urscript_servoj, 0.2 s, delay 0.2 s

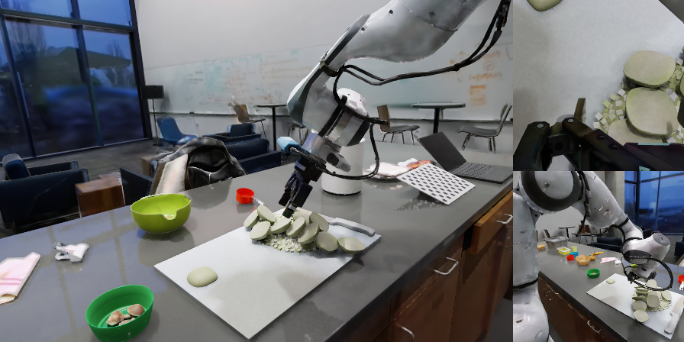R joints -9 7 -3 -129 50 141 80, 581 -46 113, 32 42 -85, 77 -64 -3, 88. Camera 51 507 429, 73 -64 -26, -67 -74 -4
servoj([-0.1597, 0.1210, -0.0506, -2.2541, 0.8675, 2.4533, 1.3919])
rq_move(1)

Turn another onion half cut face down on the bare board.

servoj([-0.1494, 0.0901, -0.0774, -2.2673, 0.7281, 2.5039, 1.5626])
